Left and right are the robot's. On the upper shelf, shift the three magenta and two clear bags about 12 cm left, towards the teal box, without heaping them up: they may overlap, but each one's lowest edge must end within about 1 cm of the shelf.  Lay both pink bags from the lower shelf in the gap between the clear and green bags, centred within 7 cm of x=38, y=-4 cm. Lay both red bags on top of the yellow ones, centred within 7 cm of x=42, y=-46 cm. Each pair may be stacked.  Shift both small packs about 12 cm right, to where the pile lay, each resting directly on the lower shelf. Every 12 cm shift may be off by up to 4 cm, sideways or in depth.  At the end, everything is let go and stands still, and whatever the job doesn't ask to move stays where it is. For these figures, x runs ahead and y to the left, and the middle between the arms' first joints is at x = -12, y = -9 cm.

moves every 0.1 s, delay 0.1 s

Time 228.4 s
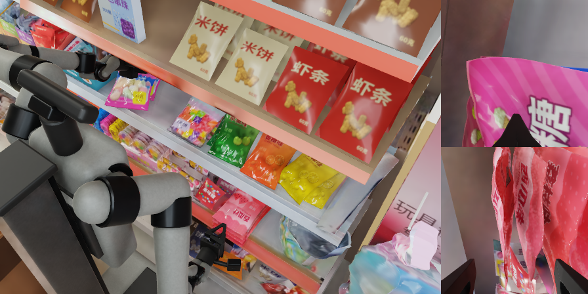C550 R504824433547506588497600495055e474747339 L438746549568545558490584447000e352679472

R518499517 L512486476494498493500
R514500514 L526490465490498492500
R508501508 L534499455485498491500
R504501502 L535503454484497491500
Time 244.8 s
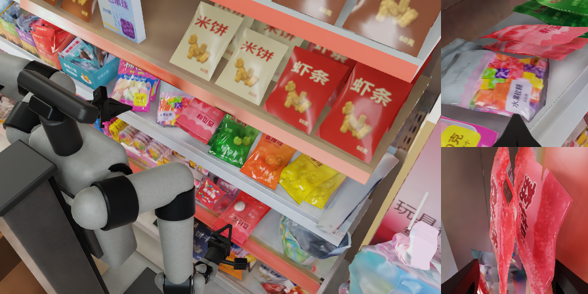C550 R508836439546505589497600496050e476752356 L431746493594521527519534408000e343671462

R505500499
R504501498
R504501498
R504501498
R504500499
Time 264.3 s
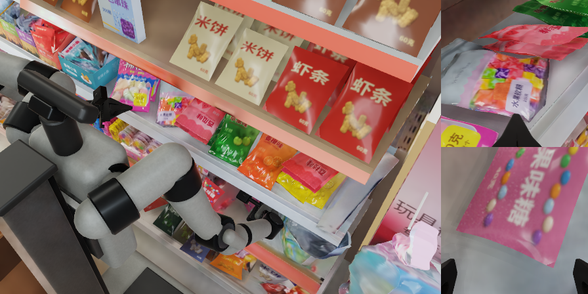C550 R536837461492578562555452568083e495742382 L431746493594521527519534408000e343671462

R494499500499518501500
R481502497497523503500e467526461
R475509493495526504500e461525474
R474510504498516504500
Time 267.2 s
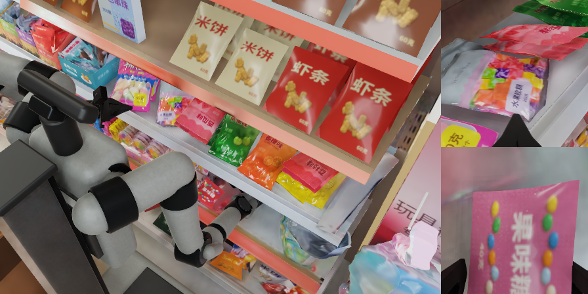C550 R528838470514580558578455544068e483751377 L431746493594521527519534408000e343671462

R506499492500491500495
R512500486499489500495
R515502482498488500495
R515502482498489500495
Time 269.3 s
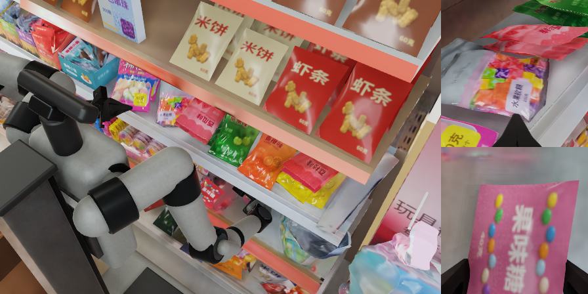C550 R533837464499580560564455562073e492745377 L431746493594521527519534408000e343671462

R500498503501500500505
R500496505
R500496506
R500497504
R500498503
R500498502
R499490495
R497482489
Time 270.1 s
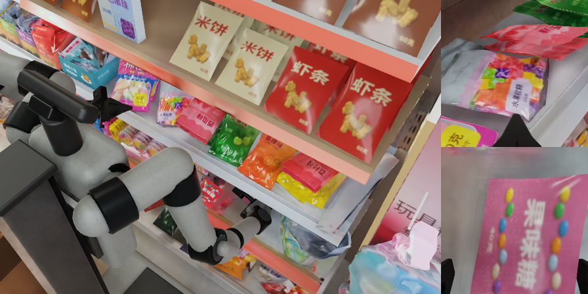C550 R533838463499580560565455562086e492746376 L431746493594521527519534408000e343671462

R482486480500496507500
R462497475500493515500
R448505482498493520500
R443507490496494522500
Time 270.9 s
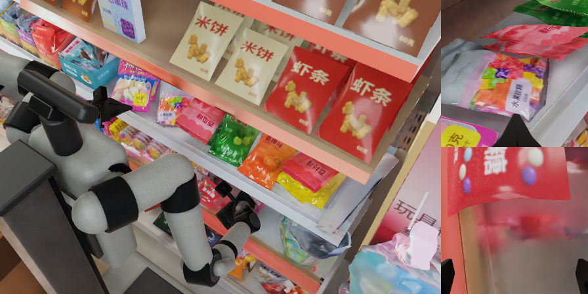C550 R503834458461577550571490570086e489748364 L431746493594521527519534408000e343671462

R480505520
R479508518
R477508518
R480507518
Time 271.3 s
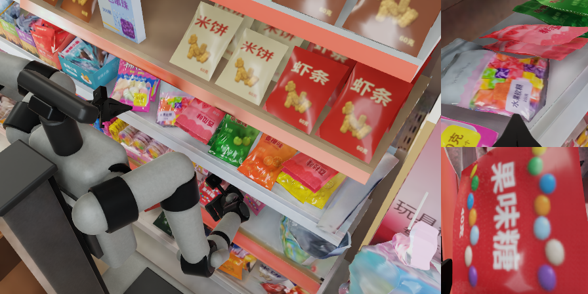C550 R494836465458577548571495570086e487749370 L431746493594521527519534408000e343671462

R490503512
R496501505
hold
hold
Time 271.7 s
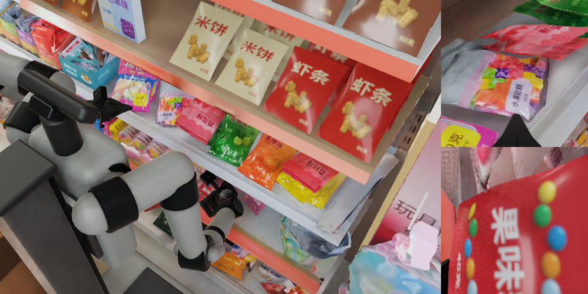C550 R490837469458576549571495570086e485750373 L431746493594521527519534408000e343671462

hold
R499501500500500500495
R498501499500500500495
R498501499500500500492
R499500499500500500492
R500500499500500501492
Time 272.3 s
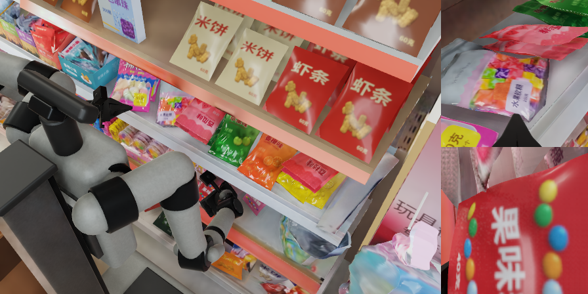C550 R490837469458577549571495570077e485750373 L431746493594521527519534408000e343671462

R499500499500500501492
R499500499500500500492
R500500499500500500492
R500500500500500501492
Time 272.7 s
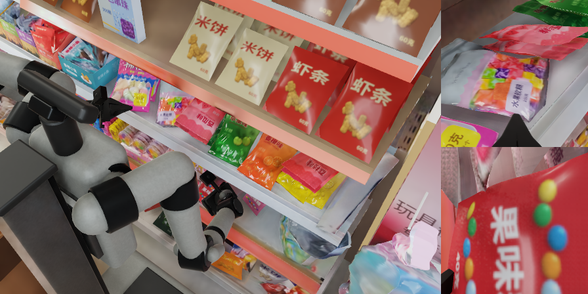C550 R490837469458577549571495570065e485750373 L431746493594521527519534408000e343671462

R500500500500500500492
R500500500500500500492
R500500500500500500492
R500500500500500500493
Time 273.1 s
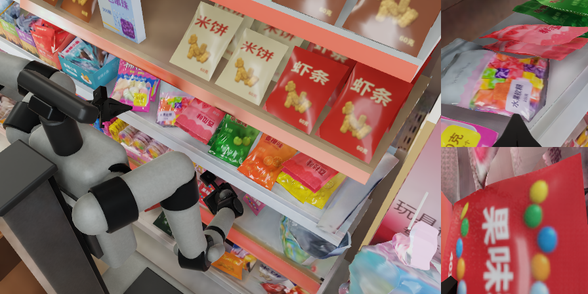C550 R490837469458577549571494570051e485750374 L431746493594521527519534408000e343671462

hold
hold
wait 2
R501500501500500500495
R503500503500500500495
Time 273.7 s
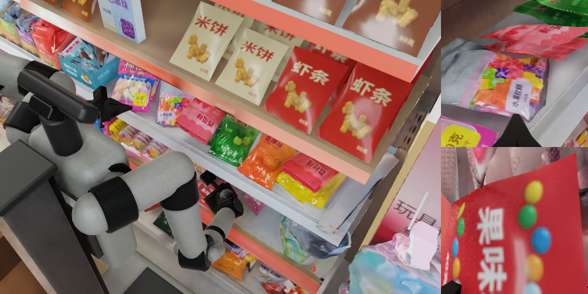C550 R491837469458577549571494570045e485750374 L431746493594521527519534408000e343671462

R504500504500500500492
R502500504500500500492
R502500503500500500492
R501500503500500500495
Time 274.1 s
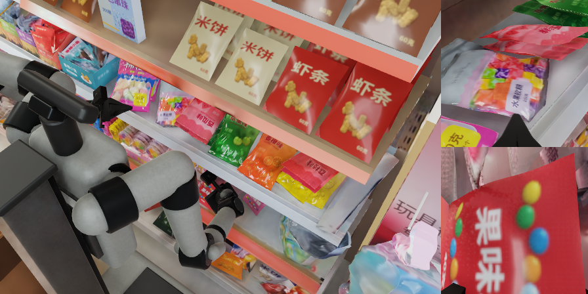C550 R491837469458577548571495570041e485749375 L431746493594521527519534408000e343671462

R501500502500500500495
R501500502500500500506
hold
R501499502
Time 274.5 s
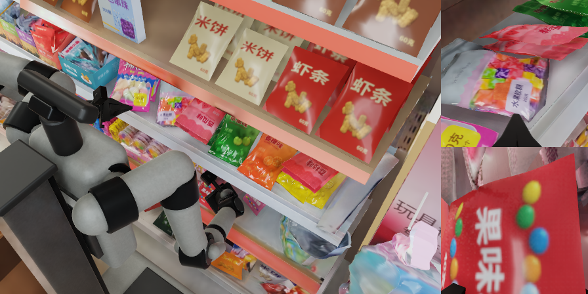C550 R491838470457576548571495570041e485749375 L431746493594521527519534408000e343671462

R501499502
R501499502
R501499502
R501499502
R509497497
R517496492
R527497485
R533498480
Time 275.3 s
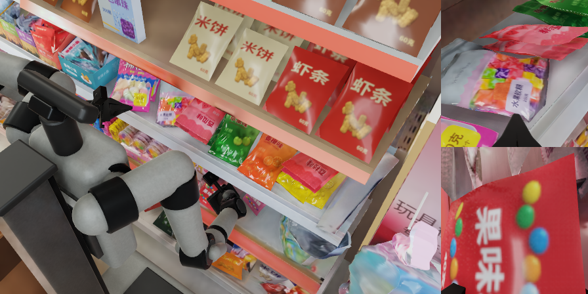C550 R494837468457576548571495570041e486749374 L431746493594521527519534408000e343671462

R534497480
R533499478
R532500478
R533499479
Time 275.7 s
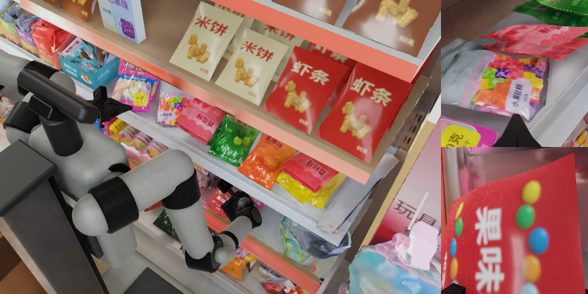C550 R504837461457576548571495570041e490747372 L431746493594521527519534408000e343671462

R528499483
R524500486
R513500493
R506500497
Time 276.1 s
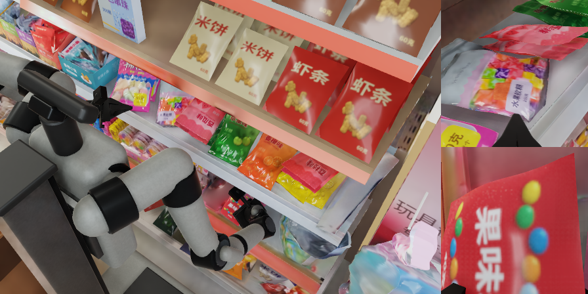C550 R515837454458577548571495570041e494745372 L431746493594521527519534408000e343671462

hold
hold
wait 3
R501500500500500500540
R501500500500500500540
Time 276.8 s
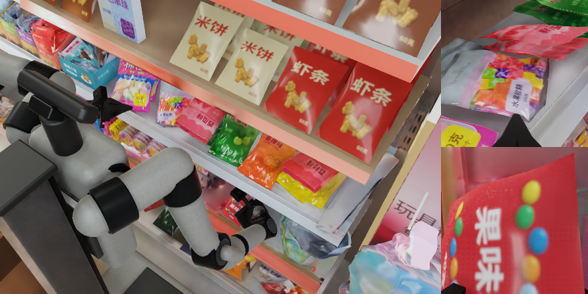C550 R516837453458577548571495570041e494745373 L431746493594521527519534408000e343671462

R501499500500500500532
R501499500500500500512
hold
hold
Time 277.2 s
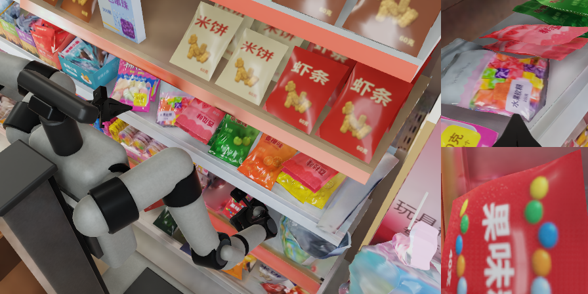C550 R516838453457577548571495570084e494745372 L431746493594521527519534408000e343671462

hold
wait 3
R506492496504500496500
R513485490507500493500
R517483482509500490500
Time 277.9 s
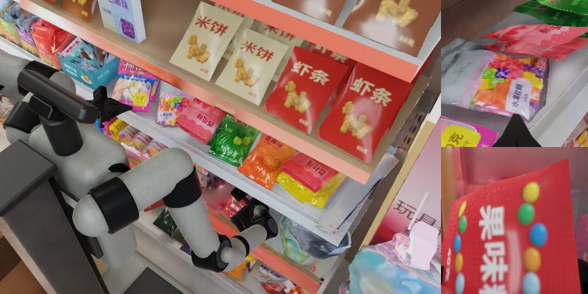C550 R517836453458576549570493571084e494745371 L431746493594521527519534408000e343671462

R515485476509501489500
R508480470512501483500
R503474467515502477500
R490479458514503475500
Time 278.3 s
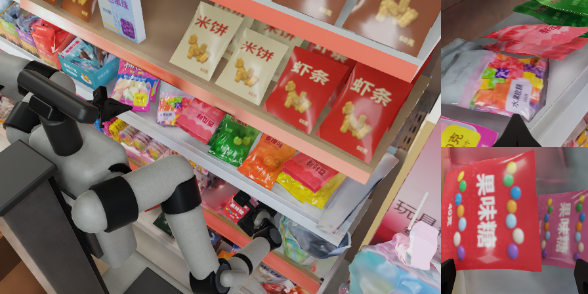C550 R525823447478572566567462564084e493742352 L431746493594521527519534408000e343671462

R479487453511504476500
R470494459507504481500e479483450
R471496466505504485500e484484463
R484498481503502492500
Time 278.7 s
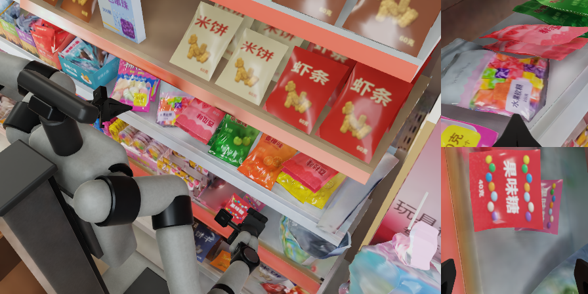C550 R519816432505563578553433551084e486738330 L431746493594521527519534408000e343671462

R494500493
hold
hold
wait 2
L500500500500500500540
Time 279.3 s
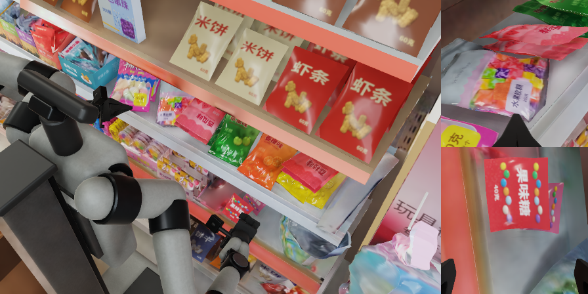C550 R516815429507561579551430549084e483736326 L431746493594521527519534408000e343671462

L500500501500500500540
L500500501500500500536
L500500500500500500516
hold
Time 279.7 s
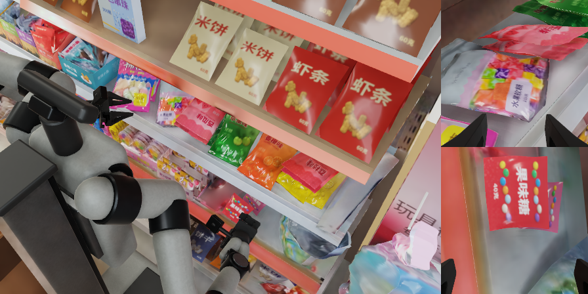C550 R516815429508561579551430549084e484736326 L431746493594521527519534408042e343671462

hold
hold
hold
hold
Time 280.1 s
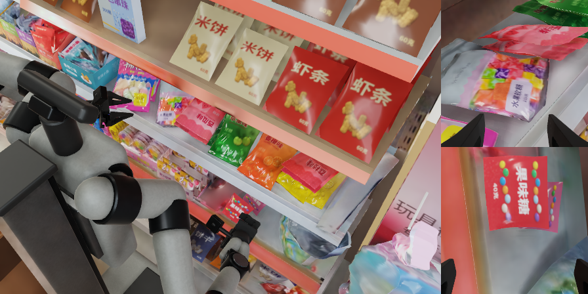C550 R516815429508561579551429549084e484736326 L431746493594521527519534408044e343671462

hold
hold
hold
hold
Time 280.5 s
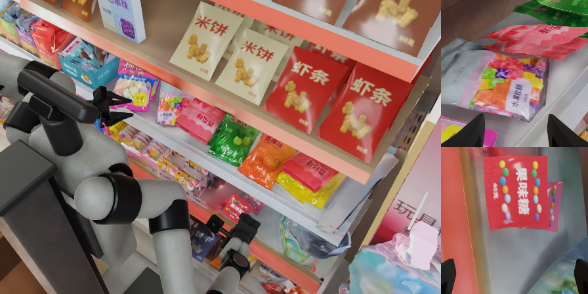C550 R516815429508561579551429549084e484736326 L431746493594521527519534408044e343671462

hold
hold
hold
hold
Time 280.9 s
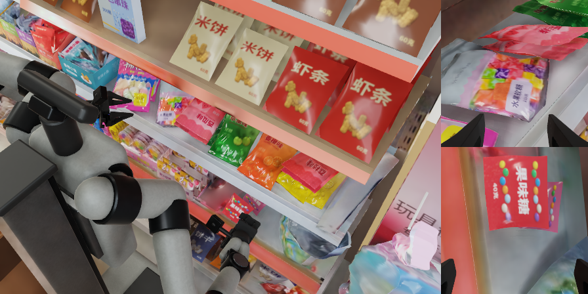C550 R516815429508561579551429549084e484736326 L431746493594521527519534408044e343671462

done
